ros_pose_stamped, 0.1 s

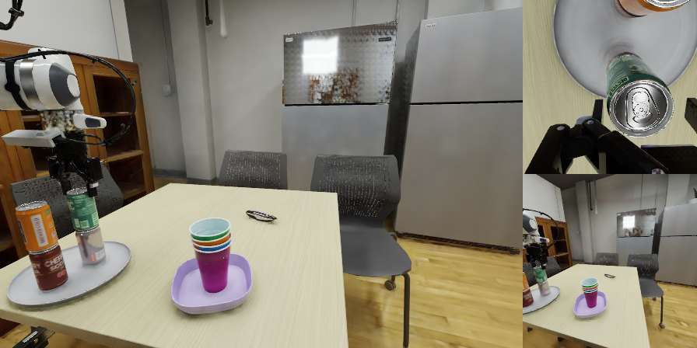R 507 297 202, 1 1 -100, 0 100 1, 77. Camera 1 -323 420, 94 23 -26, 23 -97 -3
pose: {position: {x: 0.5075, y: 0.2965, z: 0.2023}, orientation: {x: 0.000, y: 1.000, z: 0.005, w: 0.004}}
gripper: {position: 0.0773}

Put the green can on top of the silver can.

pose: {position: {x: 0.5016, y: 0.2930, z: 0.2608}, orientation: {x: -0.001, y: 1.000, z: 0.000, w: -0.001}}
gripper: {position: 0.0776}
